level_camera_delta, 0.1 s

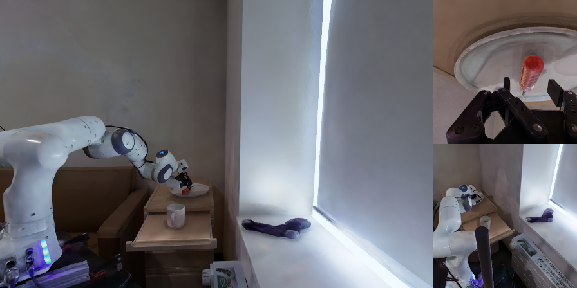R -200 462 1503, 28 75 60, -91 0 42, 60. Camera 527, 0 12 99, 100 0 0

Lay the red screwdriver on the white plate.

R483440472497499502529
